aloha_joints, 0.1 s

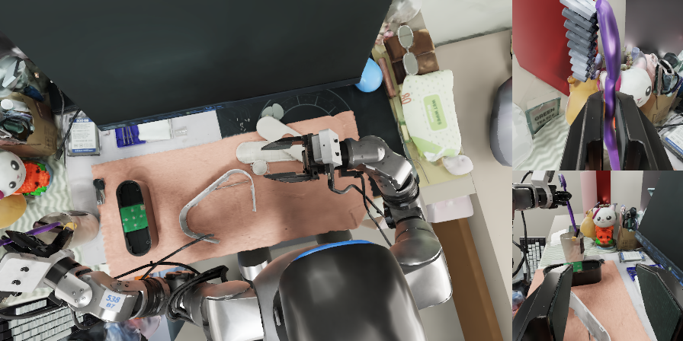R joints -28 -24 3 -40 46 47 42, 213 32 242, 13 99 1, 99 -13 -6, 43. L joints -12 38 73 -33 -16 67 -8, 184 482 246, 68 73 -8, 73 -68 -6, 6. Camera 162 64 743, 8 -2 -100, -22 -98 0
[-0.207, 0.661, 1.276, -0.568, -0.281, 1.173, -0.131, 0.08, -0.483, -0.426, 0.056, -0.699, 0.802, 0.814, 0.731, 0.53]

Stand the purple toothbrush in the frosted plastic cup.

[-0.189, 0.697, 1.315, -0.550, -0.189, 1.157, -0.098, 0.00, -0.483, -0.426, 0.056, -0.699, 0.802, 0.814, 0.731, 0.53]
